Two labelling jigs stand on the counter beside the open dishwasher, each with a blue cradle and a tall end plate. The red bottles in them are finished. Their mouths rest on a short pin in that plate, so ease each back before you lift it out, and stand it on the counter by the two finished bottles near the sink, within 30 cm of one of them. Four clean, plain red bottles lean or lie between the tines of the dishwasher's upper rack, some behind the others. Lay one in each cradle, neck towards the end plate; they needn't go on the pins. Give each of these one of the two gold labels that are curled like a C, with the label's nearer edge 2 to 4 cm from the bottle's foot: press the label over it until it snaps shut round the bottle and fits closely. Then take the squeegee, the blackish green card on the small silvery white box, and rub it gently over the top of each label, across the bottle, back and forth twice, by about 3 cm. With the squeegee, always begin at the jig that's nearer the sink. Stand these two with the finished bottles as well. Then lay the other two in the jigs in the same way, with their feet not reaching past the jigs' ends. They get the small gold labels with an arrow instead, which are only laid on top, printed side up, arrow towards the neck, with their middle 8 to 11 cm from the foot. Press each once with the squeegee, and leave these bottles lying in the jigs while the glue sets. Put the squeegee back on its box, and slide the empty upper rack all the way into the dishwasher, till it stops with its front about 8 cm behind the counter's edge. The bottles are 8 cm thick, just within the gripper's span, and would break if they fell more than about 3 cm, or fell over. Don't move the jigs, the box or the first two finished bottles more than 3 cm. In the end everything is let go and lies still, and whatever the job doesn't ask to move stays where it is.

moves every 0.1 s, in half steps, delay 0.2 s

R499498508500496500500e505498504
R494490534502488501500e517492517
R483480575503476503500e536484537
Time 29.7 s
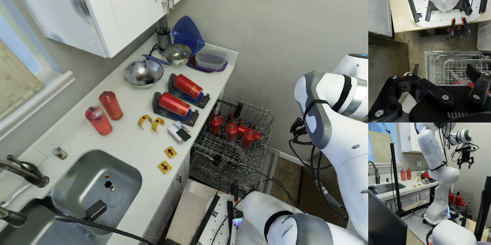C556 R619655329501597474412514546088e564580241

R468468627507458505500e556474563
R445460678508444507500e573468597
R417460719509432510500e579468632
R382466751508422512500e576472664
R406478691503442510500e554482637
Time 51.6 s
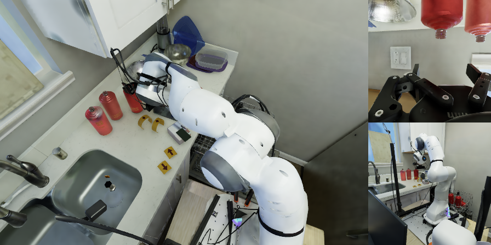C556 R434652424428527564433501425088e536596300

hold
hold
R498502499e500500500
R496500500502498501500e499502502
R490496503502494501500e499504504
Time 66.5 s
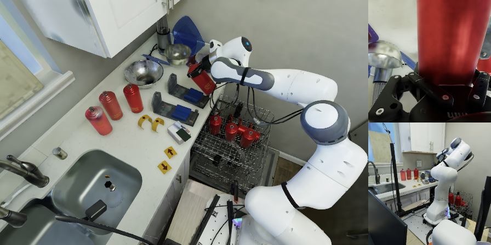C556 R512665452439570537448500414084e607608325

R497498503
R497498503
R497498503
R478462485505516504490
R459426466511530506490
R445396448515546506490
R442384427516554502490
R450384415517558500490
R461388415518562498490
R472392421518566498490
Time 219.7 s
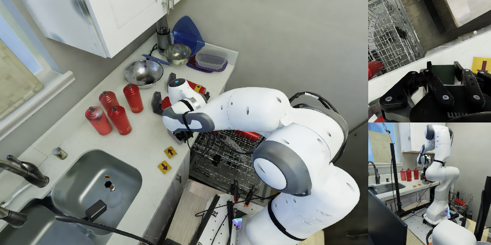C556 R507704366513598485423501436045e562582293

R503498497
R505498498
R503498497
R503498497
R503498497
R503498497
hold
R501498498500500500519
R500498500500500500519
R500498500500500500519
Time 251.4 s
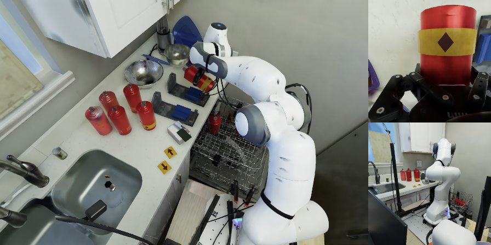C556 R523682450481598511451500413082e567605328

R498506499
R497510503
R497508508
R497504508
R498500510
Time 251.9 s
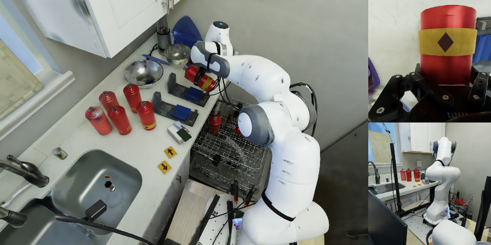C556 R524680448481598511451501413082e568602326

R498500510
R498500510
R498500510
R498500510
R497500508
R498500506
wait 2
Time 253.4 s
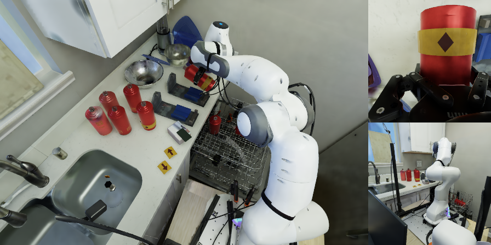C556 R523680450480597512451501413082e567603326

R395402416545516489490
R401396399547518488490
R415400396547520488490
R428404401549520488490
R430408408548518490490
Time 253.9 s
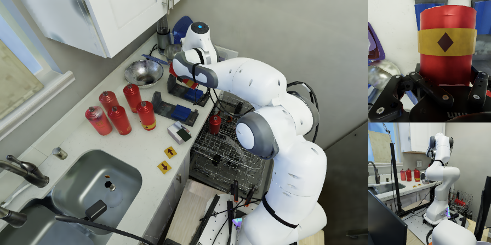C556 R501665444485592535447522418082e562594314

R430412412550518493490
R427416415549518495490
R432428424543516499490
R440438431540512502490
R456452441533510502490
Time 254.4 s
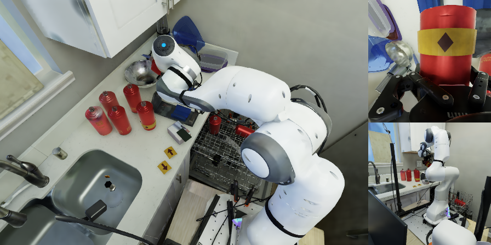C556 R481648429497579562440548436082e558585299

R463458444532512501490
R464462442531514503490
R473466445527512502490
R467470439528514504490
R465470434530514507490
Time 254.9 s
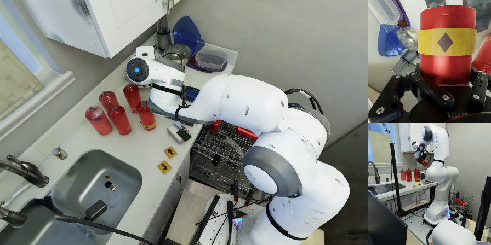C556 R468640420500565576435558451082e556583293

R474476443526512505490
R470482436527512508490
R467486432528514510490
R475490442526512510490
R469500435527512514490
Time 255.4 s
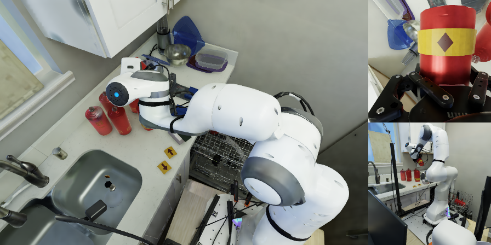C556 R458636410504553585427560466082e553583290

R466508432528514517490
R475510446525512513490
R473520441525512518490
R470526438526512522490
R479524447523510517490
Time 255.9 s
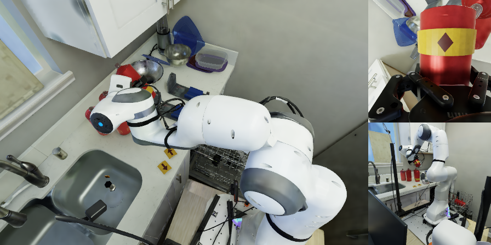C556 R450637400506542590419555480082e550584287

R477532440524510522490
R478536439525510524490
R482532444524508522490
R480538439525508524490
R479540435526510527490
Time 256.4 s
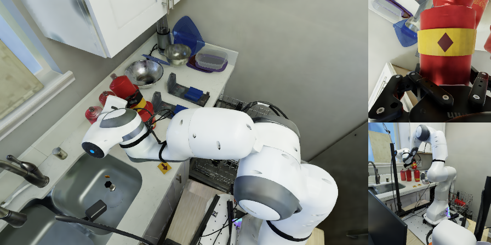C556 R443644389508532594409540494082e544586286

R483534442523508524490
R480538439524508526490
R477540436526508527490
R482532446525508524490
R481542448524508522490
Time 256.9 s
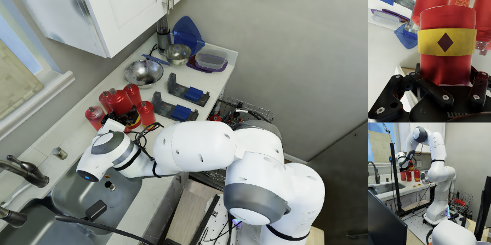C556 R438652379510525596403524504082e539588285

R479550452524506522490
R483536466520504514490
R484542475517504511490
R485546482516502508490
R489558490515502506490
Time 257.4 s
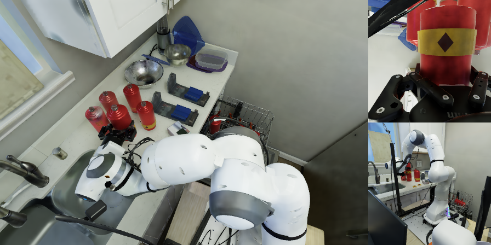C556 R435664368513517598401505512082e530594284

R492570493515500501490
R494576498511500498490
R496572500512498496490
R497550503510498495490
R497538503510498495490
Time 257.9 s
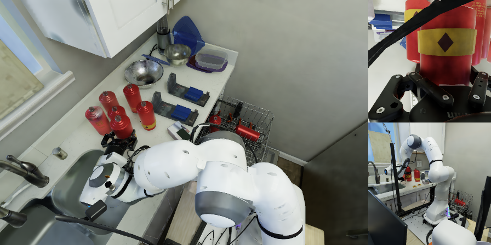C556 R433678367514515598401500515082e523601285

R499526504510498495490
R499520504510496495490
R499516502510496495490
R500510500510496495490
R500506500510496495490
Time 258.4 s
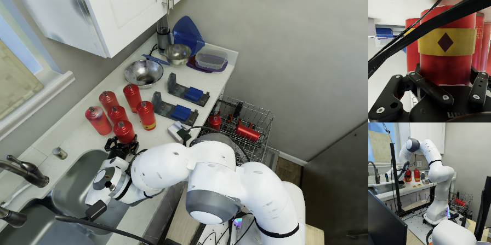C556 R433689367515515598401499515082e519606287

R500504500511496493490
R500500500511496493490
R502502501511496493490
R503502499511496493490
R503498499511496493490
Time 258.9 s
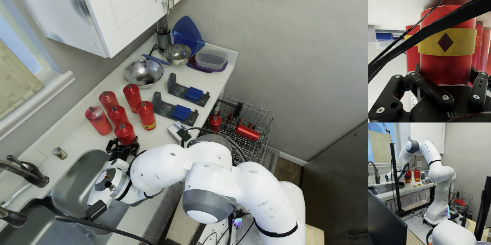C556 R433693367515515598401499515082e517608288

R501494498510496495490
R501492498510496495490
R503492497508496495490
R503492497508496495490
R503492497508496495490
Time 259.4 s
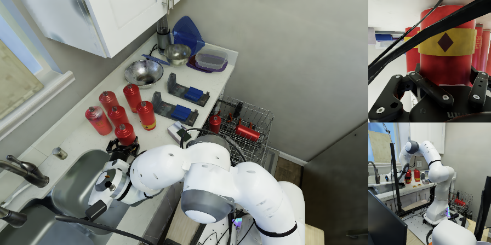C556 R433694368515514598401499515082e516609288

R503492497508498495490
R505492498506498496490
R505494498
R504494500
R506496500
R506496500
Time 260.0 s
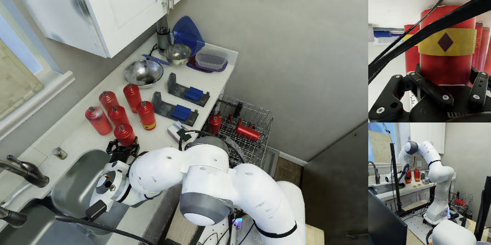C556 R432694367514511599401501514082e515610287

R504496500
R504496500
R503496499
R503496499
R503496499
R503496499500500500514
R501498498500500500506
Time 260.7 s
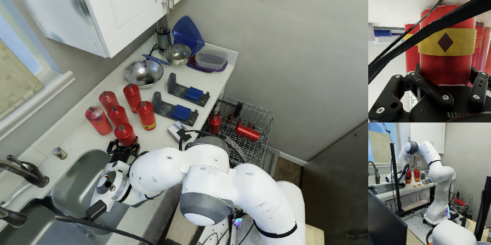C556 R433693367514510599401501514082e516610287

R500502500500500500506
R500502500500500500506
R497506480
R497512461
R495498449494500498500
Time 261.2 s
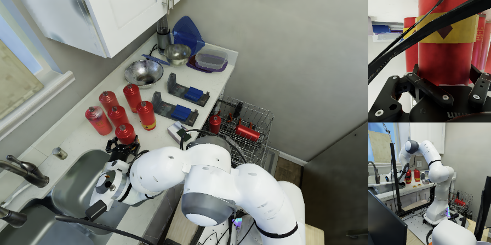C556 R433690368514508599401500514088e516608286

R496482443494500498500
R499440451492502497500
R503406463491502497500
R508380473491504495500
R510370480491502495500
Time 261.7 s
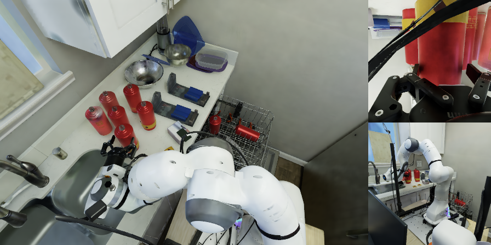C556 R431681361512507599401498512088e519605283

R513418483491502495500
R511470487489502494500
R510516491489502494500
R505540493489502494500
R502544494489502494500
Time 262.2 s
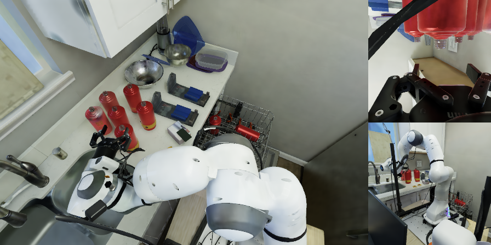C556 R431657358513507599401498513088e527595280

R500540496491502495500
R495532496493500495500
R492524499494500498500
R490516503
R490508505
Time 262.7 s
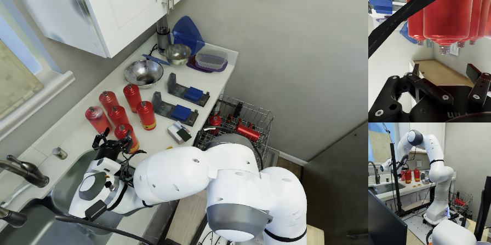C556 R433661357514509599401500514088e527595279

R490502505
R492500505
R494500504
R497500503
hold
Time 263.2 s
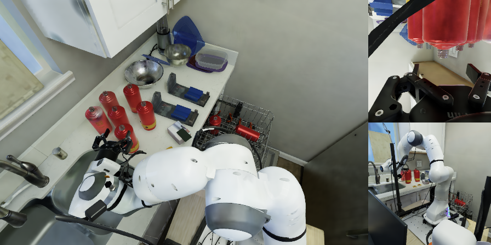C556 R432663357514510599401501514088e527596280

hold
hold
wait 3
R500450494
R500402489
R506374500496498494500
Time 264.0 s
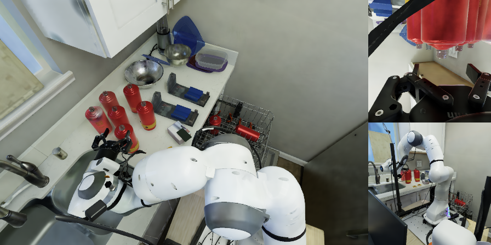C556 R432662357514510599401501514088e527595280

R517362511493496489500
R532396540487494478500
R542434565481490472500
R540468560484490475500
R544488565484490473500
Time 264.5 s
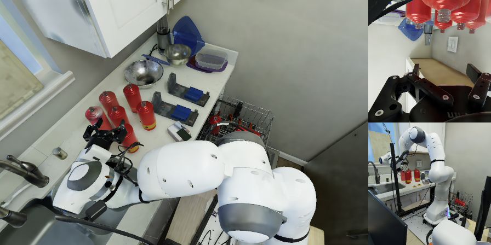C556 R431644360513514598401508512088e533591279

R548498567483488470500
R547502562483488470500
R552498568481488470500
R554496573480486467500
R551496564481488470500
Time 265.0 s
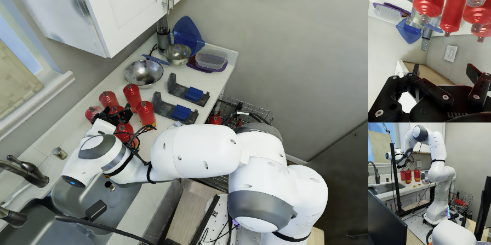C556 R435642373511523597403524505088e539588282

R557498566479488469500
R559500565478488468500
R554500556480488473500
R563502555477488475500
R570506554475488476500
